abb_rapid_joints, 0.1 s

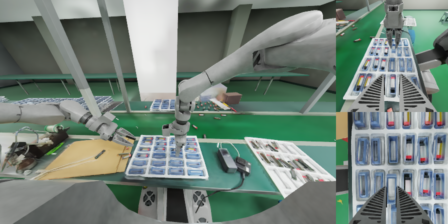R joints 30 -17 -126 -109 93 -53 11, 143 -17 60, 0 6 -100, 100 -5 -1, 24. L joints -48 80 164 -90 -53 -22 -66, 154 249 152, 0 -76 -65, -100 0 0, 39. Base. Camera -236 24 577, 86 2 -50, 1 -100 -2
T_ROB_R: MoveAbsJ [29.8,-17.5,-125.7,-108.9,92.8,-53.3,11.2], vmax, fine, tool0;
T_ROB_R: g_MoveTo 24.3;
T_ROB_L: MoveAbsJ [-48.1,80.4,163.9,-90.3,-53.4,-21.9,-65.8], vmax, fine, tool0;
T_ROB_L: g_MoveTo 38.5;
Set_base [0.0,0.0,0.0];

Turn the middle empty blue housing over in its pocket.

T_ROB_R: MoveAbsJ [30.7,-27.2,-126.3,-115.3,87.0,-48.0,12.7], vmax, fine, tool0;
T_ROB_R: g_MoveTo 0.0;
T_ROB_L: g_MoveTo 40.0;
Set_base [-0.1,-0.1,0.0];
